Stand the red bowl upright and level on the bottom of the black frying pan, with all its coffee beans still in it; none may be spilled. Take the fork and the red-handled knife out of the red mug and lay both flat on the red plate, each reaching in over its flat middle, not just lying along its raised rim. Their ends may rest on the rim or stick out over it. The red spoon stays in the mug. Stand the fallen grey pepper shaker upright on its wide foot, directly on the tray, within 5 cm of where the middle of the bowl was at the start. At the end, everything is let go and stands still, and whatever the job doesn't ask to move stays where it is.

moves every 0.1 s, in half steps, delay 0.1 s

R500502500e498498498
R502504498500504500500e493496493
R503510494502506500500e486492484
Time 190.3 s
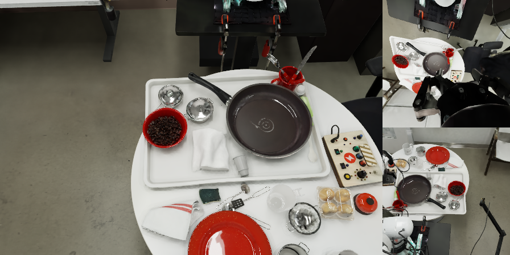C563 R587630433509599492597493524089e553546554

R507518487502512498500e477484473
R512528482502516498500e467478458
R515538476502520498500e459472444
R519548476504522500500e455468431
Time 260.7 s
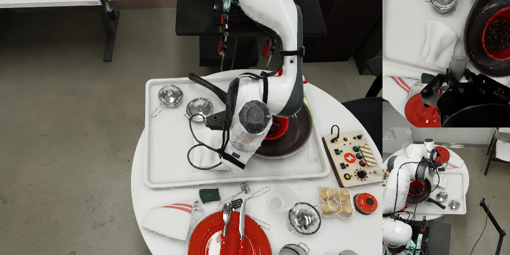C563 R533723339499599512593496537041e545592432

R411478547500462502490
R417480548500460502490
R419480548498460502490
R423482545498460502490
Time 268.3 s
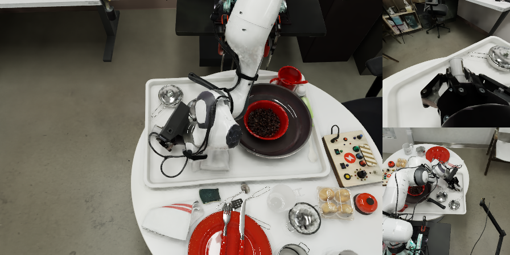C563 R470738366431566531545505589042e547614428

R514432512462524472490
R520434518460526471490
R525436521460526471490
R527438523460526471490
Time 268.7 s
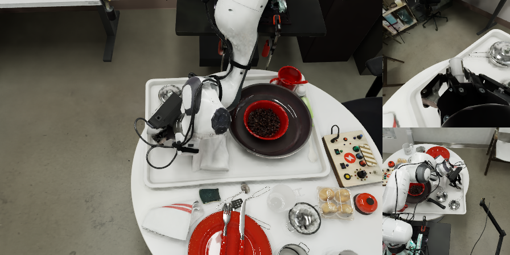C563 R468731364442578524556516581042e543602430

R529450525471518477490
R529462525482512484490
R529474523491506489490
R528482517495504491490
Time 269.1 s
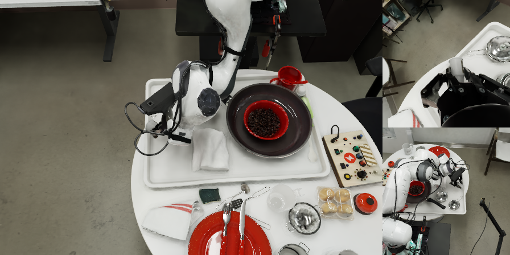C563 R469727366449584519562520576042e540594432

R524484513495502493490
R518482512495502493490
R512482517
R511490521
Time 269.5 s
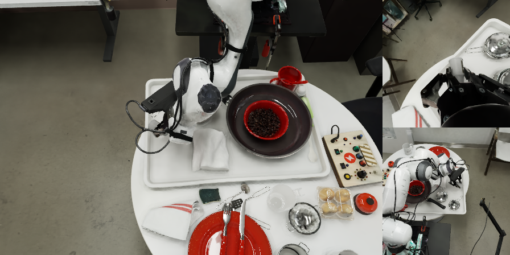C563 R471725365451586517564522574042e540591433

R507498521
R504506518
R501508510
R498506502
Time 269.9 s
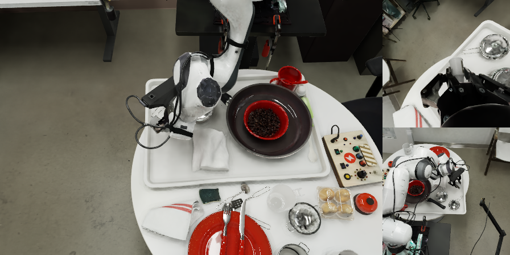C563 R472725368453586518565520574042e540588434

R496502497
R493500495
R493502495
R495502495
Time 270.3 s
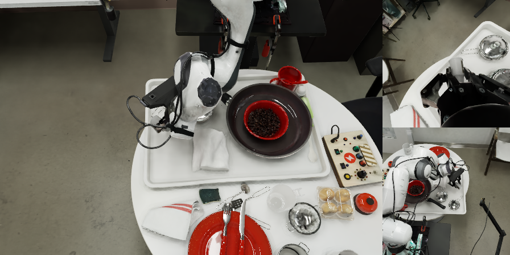C563 R472725368453586518564519575042e541588434

R495504495
R497504494
R497504494
R497504494
R497504494
R498504496
R498504498
